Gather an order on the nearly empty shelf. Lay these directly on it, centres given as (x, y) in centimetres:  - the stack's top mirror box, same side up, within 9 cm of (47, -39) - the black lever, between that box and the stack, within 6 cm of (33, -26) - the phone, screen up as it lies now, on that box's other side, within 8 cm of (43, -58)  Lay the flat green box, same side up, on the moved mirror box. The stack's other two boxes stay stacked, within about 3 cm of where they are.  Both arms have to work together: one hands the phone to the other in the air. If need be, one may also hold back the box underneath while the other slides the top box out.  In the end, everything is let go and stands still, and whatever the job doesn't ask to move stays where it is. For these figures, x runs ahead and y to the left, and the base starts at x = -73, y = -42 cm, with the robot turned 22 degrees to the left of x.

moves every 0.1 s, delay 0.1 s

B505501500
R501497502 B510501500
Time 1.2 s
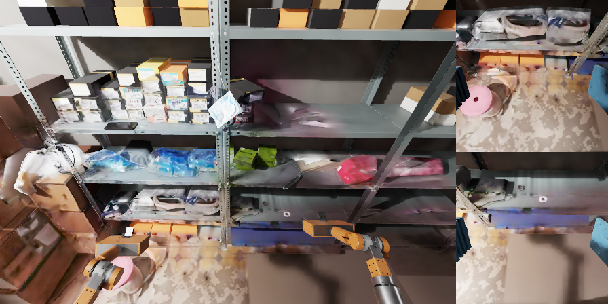C536 R598696385499570571600501500088e602655254 L402703371501567574600498501089e398657239 E500536

R501498502 B514502500
R500499502 B518503499
B518503499
B518503499
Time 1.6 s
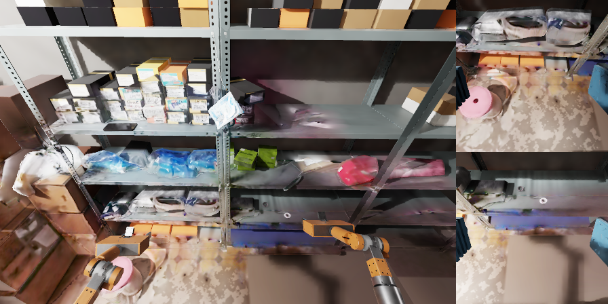C536 R596692383499570571600501500088e601651252 L401700368500567574600498501089e397653235 E500536

B518503499
B518503500
B519503500
B519503499
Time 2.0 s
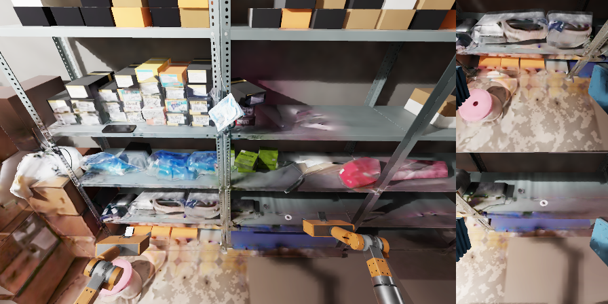C536 R599693386499570571600501500088e604652255 L404700372501567574600498501089e400654239 E500536

B519504499
B518504499
B518504500
B518503500
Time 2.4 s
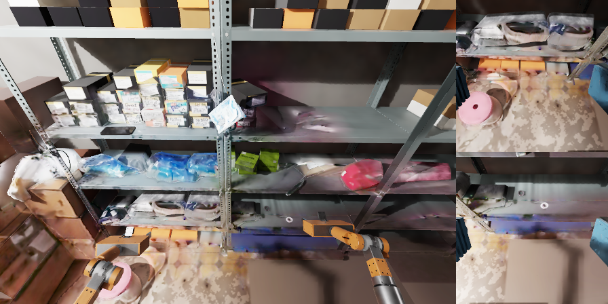C536 R597697385499570571600501500088e601656254 L401705371501567574600498501089e397658238 E500536

B518503499
B518503499
B518503499
B518503500
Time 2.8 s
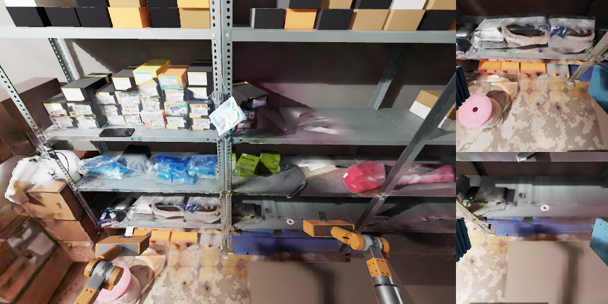C535 R598692388499570571600501500088e603651257 L403700374501567574600498501089e399654241 E500536

B518503500
B519503499
B519503499
B519503499
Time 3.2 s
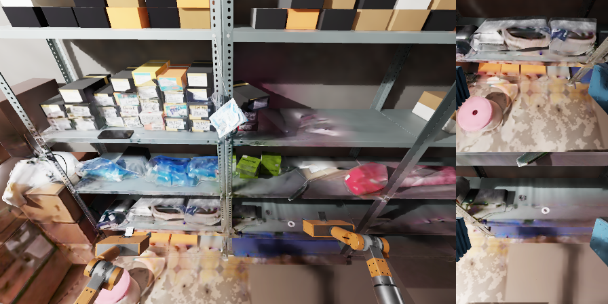C536 R596696385500570571600501499088e600654254 L401703372501567574600498500089e396657238 E500536

B518504500
B518504500
B518504499
B518503499
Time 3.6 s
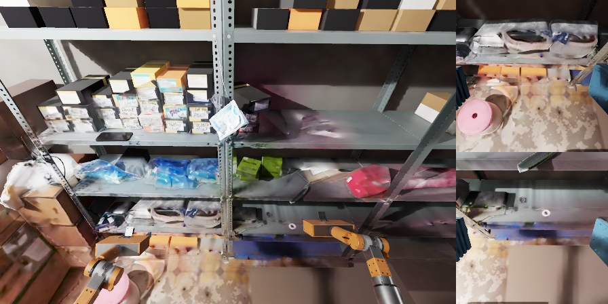C536 R599694384500570571600501498088e602653253 L404701373502567574600498499089e398655240 E500536

B518503499
B518503499
B518503499
B519503499
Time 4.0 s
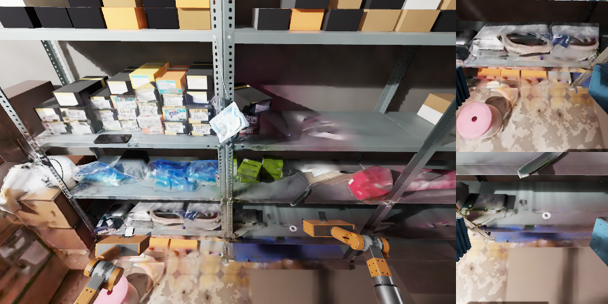C536 R597695386499570571600501500088e602654255 L402703371500567574600498501089e398656238 E500536

B519503499
B519503499
B518503499
B518503499
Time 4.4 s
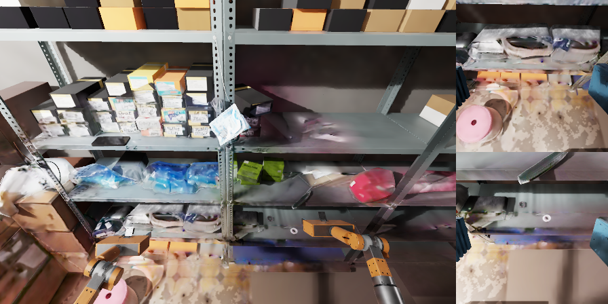C536 R597695386499570571600501500088e603654255 L402703371500567574600498501089e399656238 E500536

B518504499
B518504499
B518504500
B518503500
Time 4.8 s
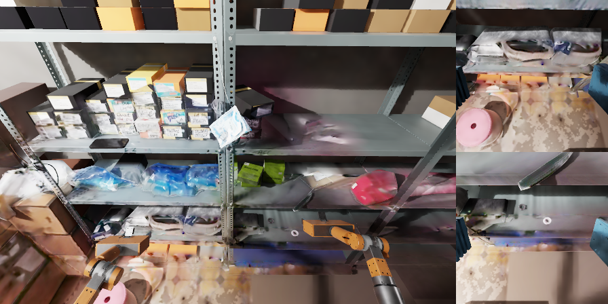C536 R597693386500570571600501500088e601651255 L402700372501567574600498500089e397654239 E500536

B518503499
B518503499
B519503499
B519503499
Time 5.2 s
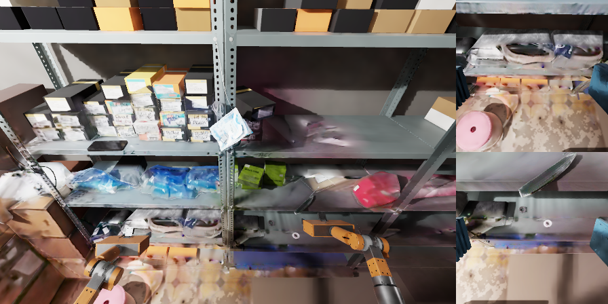C536 R599698385499570571600501500088e603657254 L403706371501567574600498501089e399659238 E500536

B519503499
B518503499
B518503499
B518503500
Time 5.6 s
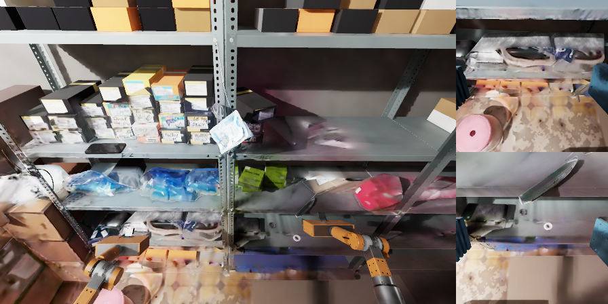C536 R596695381499570571600501500088e600653250 L401702367501567574600498501089e396656234 E500536

B518504500
B518504499
B518504499
B518503499
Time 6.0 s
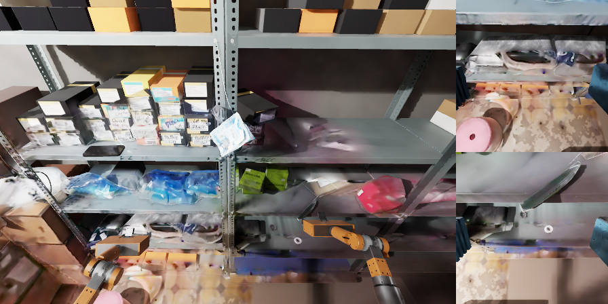C536 R594696389500570571600501500088e599655258 L399703376501567574600498501089e395657243 E500536

B518503499
B518503499
B519503499
B519503499
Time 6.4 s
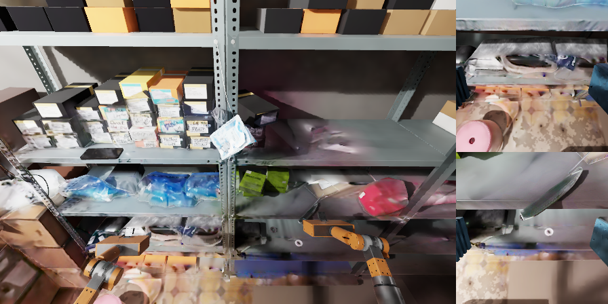C536 R598696384500570571600501499088e601655253 L402704371501567574600498500089e397657238 E500536

B519503500
B518503499
B518503499
B518503499
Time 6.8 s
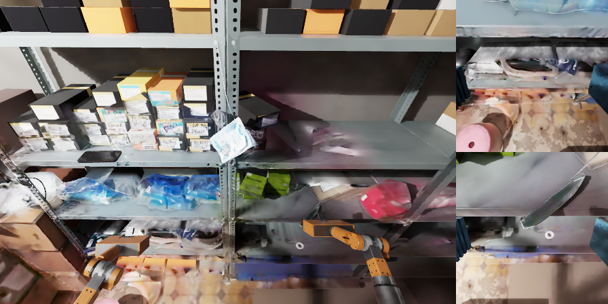C536 R598694383498570571600501501088e604653252 L403702367500567574600498502089e400655234 E500536

B518504499
B518504500
B518504500
B518503499
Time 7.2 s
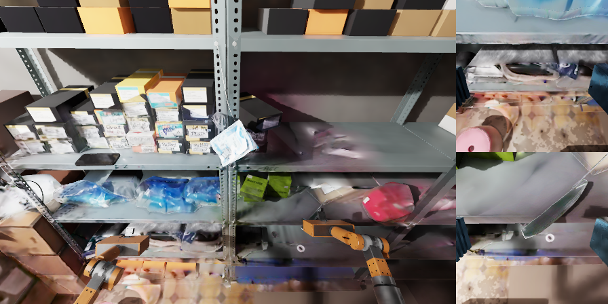C536 R597695388499570571600501500088e601654257 L401703375501567574600498501089e397657241 E500536

B518503499
B514502499
B509502500
hold
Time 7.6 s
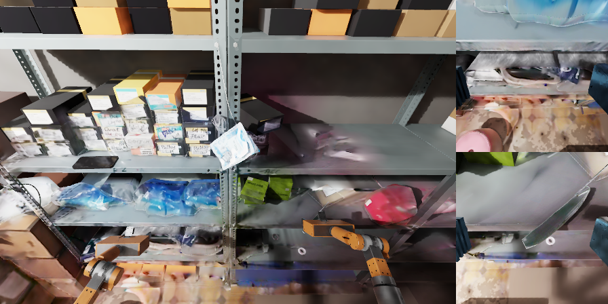C536 R598694385500570571600501499088e601653254 L402701373501567574600498500089e397655239 E500536

hold
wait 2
R498491500501501503500
R496482500503501506500
R493465500506502513500
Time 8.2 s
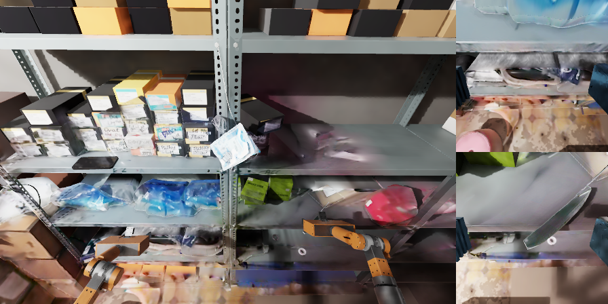C536 R595692383498570572600504499088e600653252 L401701370501567574600498500089e396655237 E500536

R491452499507503518500
R491444500508503520500
R490439500509504522500
R489438501509504523500
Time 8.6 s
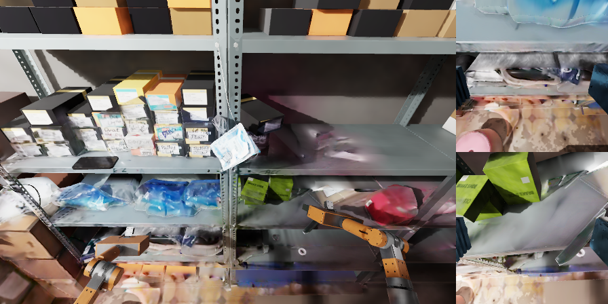C536 R591669384483557580595532497088e600653251 L401701370501567574600498500089e396655237 E500536

R489439502508503523500
R487440505506502523500
R487440508505502524500
R486439512504500525500
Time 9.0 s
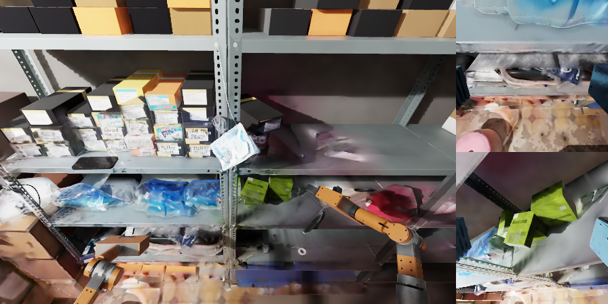C536 R586643385469540586576564497088e596652255 L401701370501567574600498500089e396655237 E500536

R484441515502498526500
R483441518500497526500
R482442521499495527500
R483441522499495528500
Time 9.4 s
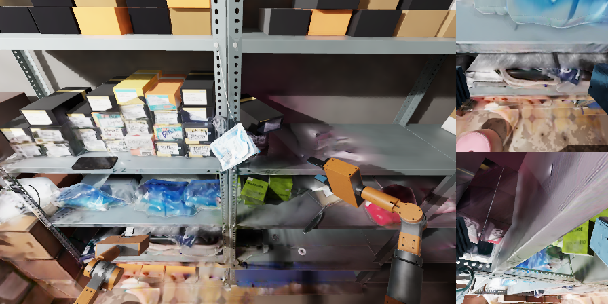C536 R578617392453523585545589500088e591648270 L401701370501567574600498500089e396655237 E500536

R483441522498495527500
R477449525499495523500
R473456527499496519500
R466475529499498512500
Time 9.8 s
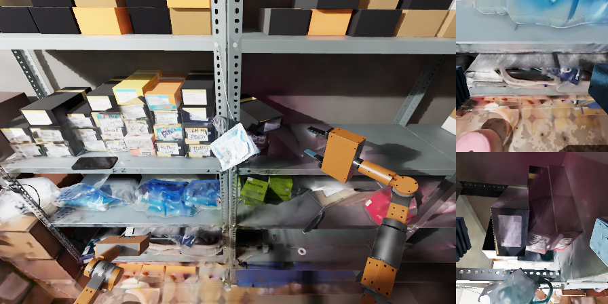C536 R569594402442505581508600500088e584639287 L401701370501567574600498500089e396655237 E500536

R461491531500499504500
R469496522
R480498514
R490499507
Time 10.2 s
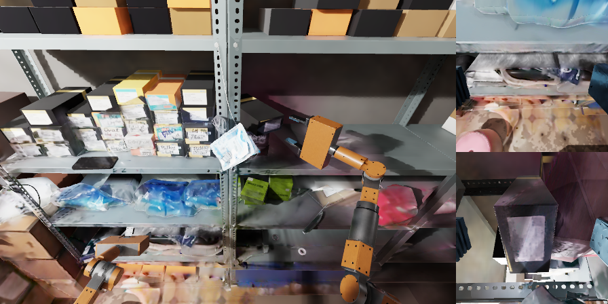C536 R556590414440501580500600499088e575633294 L401701370501567574600498500089e396655237 E500536

R498499501
hold
hold
R497500505500502500500
R493499510500504500500
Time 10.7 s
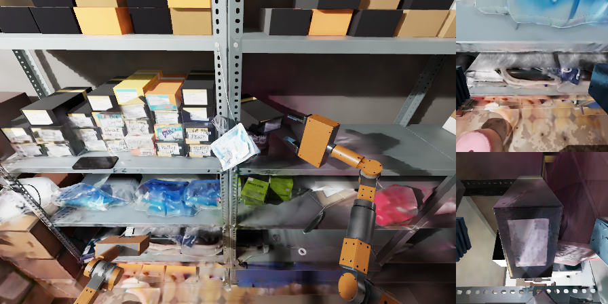C536 R555589415441500581500600499088e574632294 L401701370501567574600498500089e396655237 E500536

R487498517501505501500
R484498524501506501500
R482499524500504500500
R483499523
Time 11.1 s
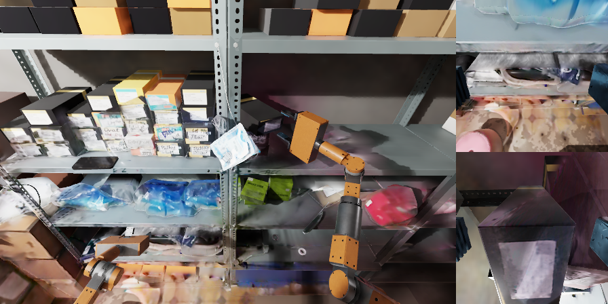C536 R550589424448500585499600500088e568630296 L401701370501567574600498500089e396655237 E500536

R488499518
R491499512
R495500506500499500460
R499499501500499500460
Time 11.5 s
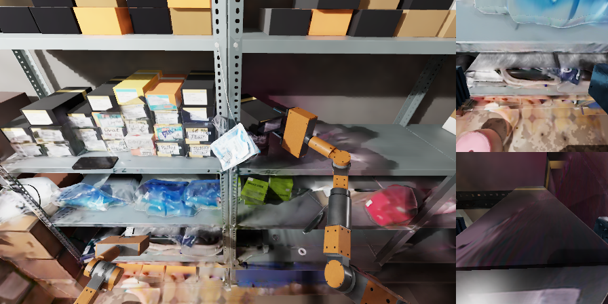C536 R545589430448500586499600500083e566626299 L401701370501567574600498500089e396655237 E500536

R501499500500500500460
R500500500500501500460
R500501500500500500460
R500500500500500500460
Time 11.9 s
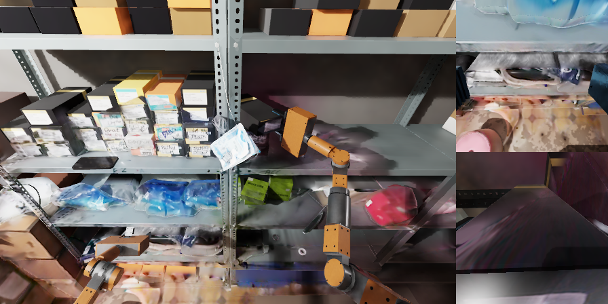C536 R545589431448500585499600500066e566626300 L401701370501567574600498500089e396655237 E500536

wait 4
R501493499
R503485497
R521487496
R539492496
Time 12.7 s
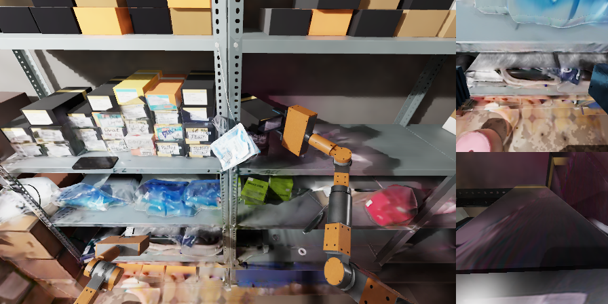C536 R546586430447501585500600499066e567625300 L401701370501567574600498500089e396655237 E500536

R552497492500503500490
R557499488500505500490
R555502477500509500490
R552504468500514500490
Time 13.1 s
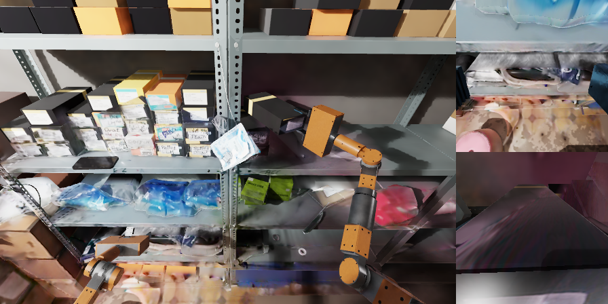C536 R568584425453500588500600500066e576628299 L401701370501567574600498500089e396655237 E500536

R549506463500516501490
R546506460500516501490
R546507460500516500490
R546506461500516500490
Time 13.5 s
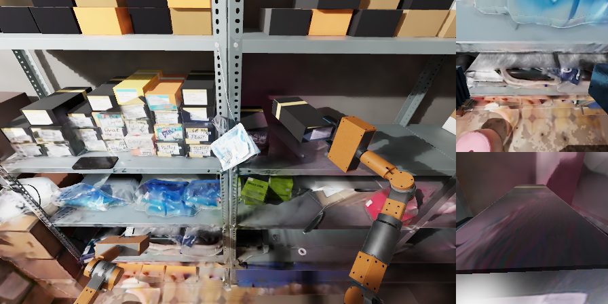C536 R589587409475500597500600500066e576638287 L401701370501567574600498500089e396655237 E500536

R544514467500513500490
R543521473500511500490
R541533484499507500490
R540541492
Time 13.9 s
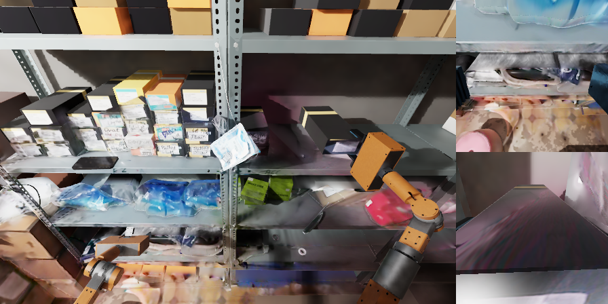C536 R608593395493500600501600500066e577645275 L401701370501567574600498500089e396655237 E500536

R536546496
R532548499
R518538500
R505529499
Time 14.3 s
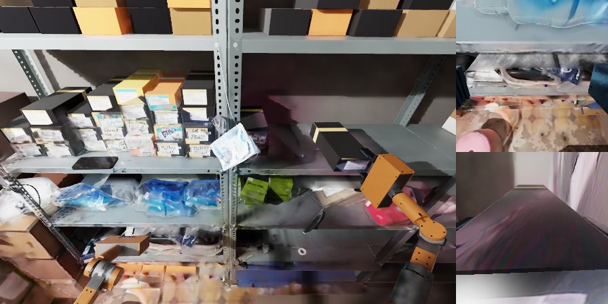C536 R623612394494500600501600500066e585649265 L401701370501567574600498500089e396655237 E500536

R500520499
R499515500
R500507500
R500502500
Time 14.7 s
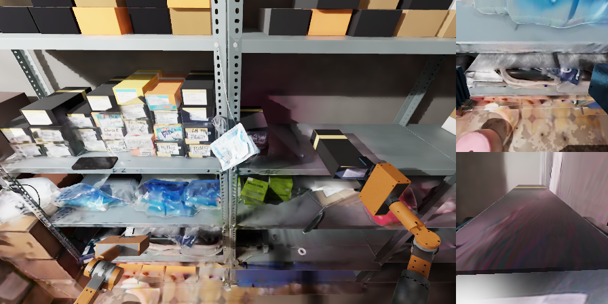C536 R624619394495500600500600500066e585650262 L401701370501567574600498500089e396655237 E500536

R500500500500501500523
R499500500500501500523
R499500500500500500518
R500500500500500500506
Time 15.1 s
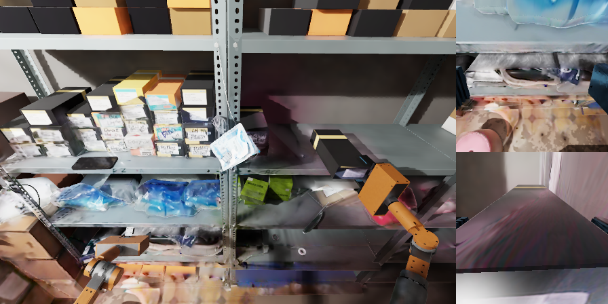C536 R624619394495500600500600500085e584650261 L401701370501567574600498500089e396655237 E500536

hold
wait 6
R500500492
R501500484
R502501468
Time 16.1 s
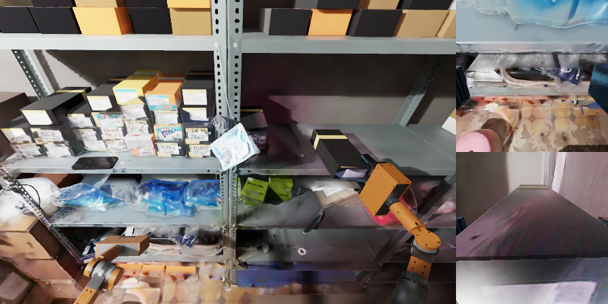C536 R624618392495500600500600500088e584651259 L401701370501567574600498500089e396655237 E500536

R502502454
R488515463500496500500
R474528477500493500500
R462537489499491500500
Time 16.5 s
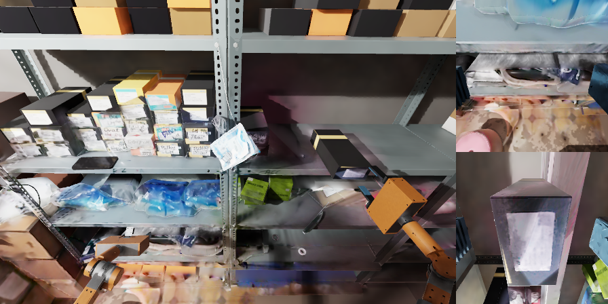C536 R621621376492498600500600502088e582653246 L401701371501567574600498500089e396655237 E500536

R456541496499490500500
R454543498499490501500
R454542499499489501500
R455539503500490500500
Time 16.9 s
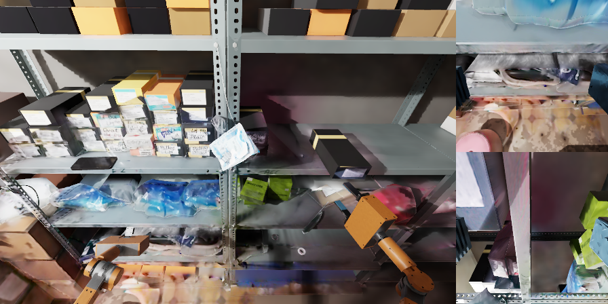C536 R602639375476499597500600501088e576654239 L401701370501567574600498500089e396655237 E500536

R456536506500491500500
R455529513499493501500
R457523520500495500500
R457516529500496500493
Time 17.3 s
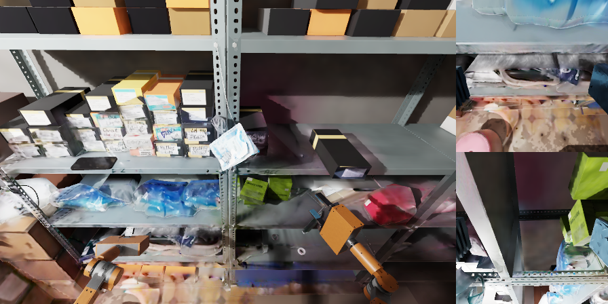C536 R582654378464500593500600500088e570653241 L401701370501567574600498500089e396655237 E500536

R458511536500498501493
R458505541501499501491
R458504544500499501493
R462501542500499500493
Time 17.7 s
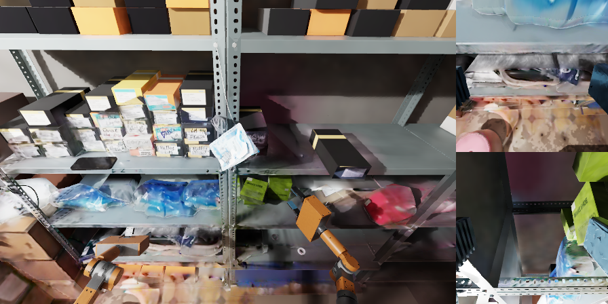C536 R564659394462500593499600500078e563649253 L401701370501567574600498500089e396655237 E500536

R465501539500500500495
R475500528
R483499517
R492500508
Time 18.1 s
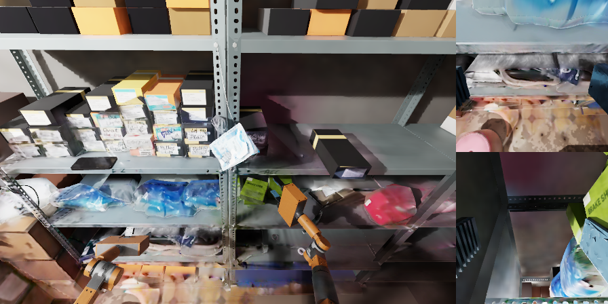C536 R551660409461500592500600500073e558644266 L401701370501567574600498500089e396655237 E500536

R498500501
hold
hold
R500507500e501507501 L500507500e500507500
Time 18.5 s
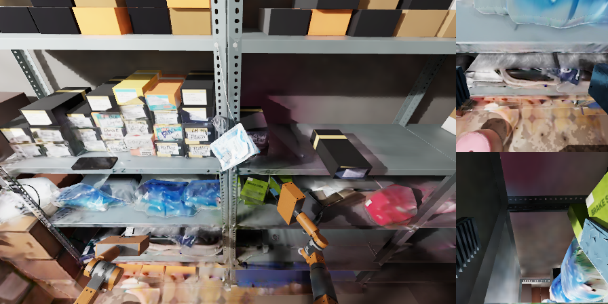C536 R550660410462500592500600500073e558644268 L401701370501567574600498500089e396655237 E500536

R500514500e501514501 L500514500e500514500
R500517500e500517501 L500518500e500518500
R500518500e500518501 L500518500e500518500
R500518500e501518501 L500517500e500518500
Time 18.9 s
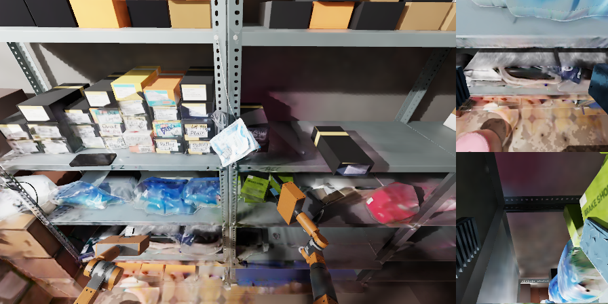C536 R550659410461500592499600500073e559643267 L401701369500567574600498501089e397654236 E500536

R500518500e501518501 L500517500e500518500
R500517500e500517501 L500518500e500518500
R500517500e500517501 L500518500e500518500
R500517500e501517501 L500517500e500518500
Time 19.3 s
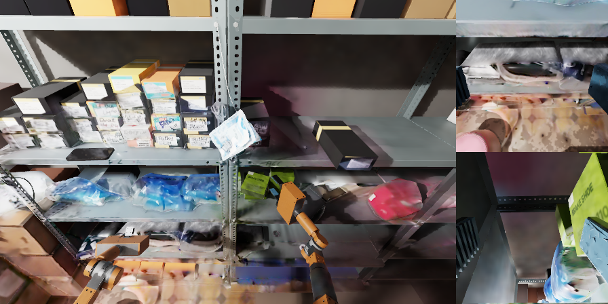C537 R551663411462500592499600500073e559647268 L401704370501567574600498501089e397658237 E500536

R500518500e501518501 L500517500e500518500
R501518500e500518501 L500518500e500518500
R501517500e500517501 L500518500e500518500
R500517500e500517501 L500517500e500517500
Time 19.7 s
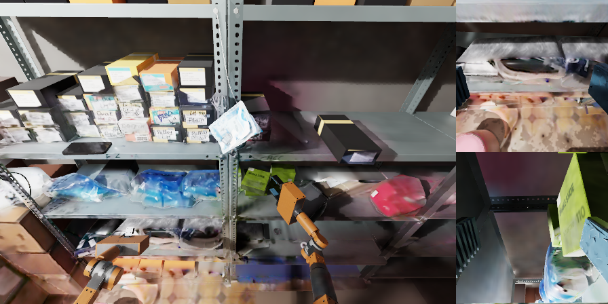C536 R551664410462500593499600500073e557648267 L401705371501567574600498500089e395659238 E500536

R500518500e501518501 L500518500e500518500
R500518500e501518501 L500518500e500518500
R500518500e500518501 L500517500e500518500
R500517500e500517501 L500517500e500518500
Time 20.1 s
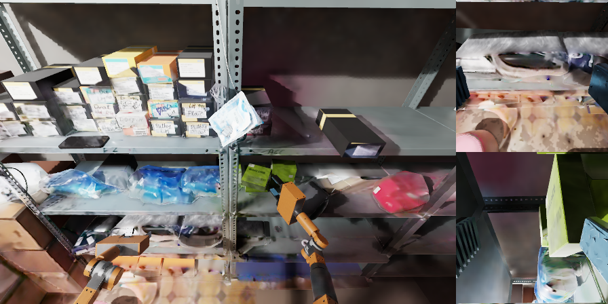C536 R550662410463500593499600500073e555646267 L400704372502567574600498499089e393657239 E500536

R500517500e500517501 L500518500e500518500
R500517500e501518501 L500518500e500518500
R500512500e501512501 L500512500e500512500
R500506500e500505501 L500506500e500506500
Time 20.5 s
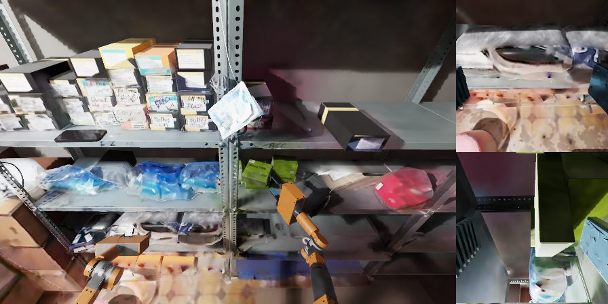C536 R554665409462500592499600500073e562648266 L405706370501567574600498500089e400660237 E500536

R500503500e500503501 L500503500e500503500
R500503500e500504500 L500502500e500504500
R501503500e499505500 L500502500e500505500
R501502500e499506500 L500503500e500506500
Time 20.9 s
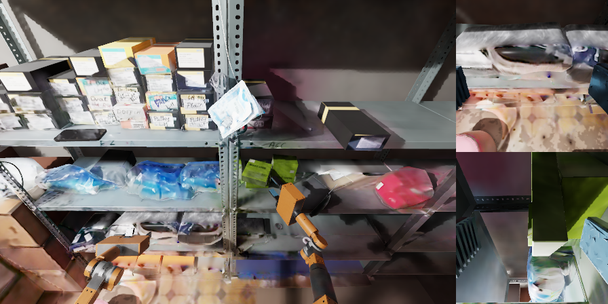C536 R552661411462500593500600500073e559644268 L403702372502567574600498500089e397655239 E500536

R501503500e500505500 L500504500e500505500
R500503500e500503500 L500503500e499504500
R500503500e499504501 L500503500e499505500
R500503500e499505500 L500503500e500506500
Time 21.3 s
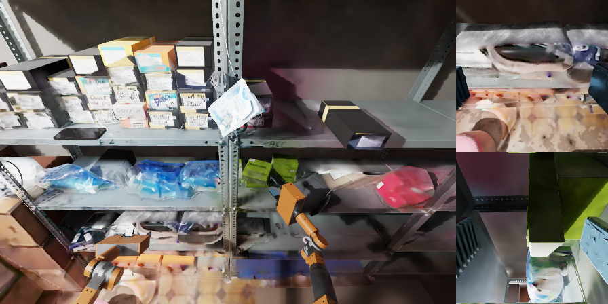C536 R552661411462500593500600500073e559644268 L403702372502567574600498500089e397655239 E500536

R500503500e500504500 L500503500e500504500
R499502500e500503500 L500503500e500503500
R500503500e499504500 L500503500e500504500
R500503500e499505501 L500503500e500505500
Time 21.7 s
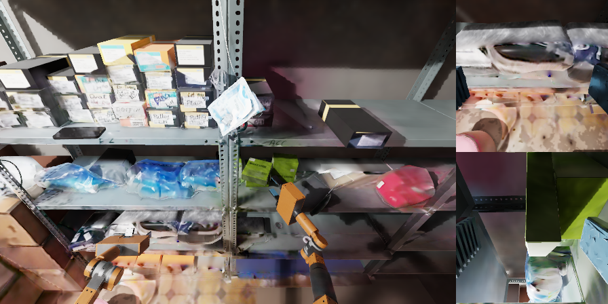C536 R552661411462500593499600500073e559644268 L403702372502567574600498500089e397655239 E500536

R500503500e499506500 L500503500e500506500
R500504500e500505500 L500503500e500505500
R500503500e500503500 L500502500e500504500
R500502500e499504500 L500503500e499505500
